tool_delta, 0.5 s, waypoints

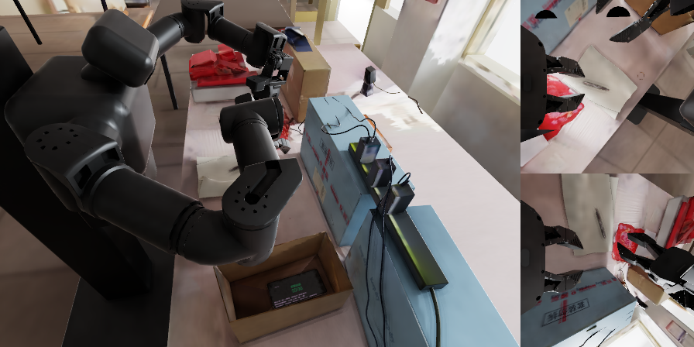R 50 599 668, 30 78 55, 93 -37 2, 55. L -17 615 825, -25 95 -18, -74 -7 66, 43. Camera 788, 0 72 69, 100 0 0

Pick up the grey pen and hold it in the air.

R500500500500500500499 L489494608499495537501
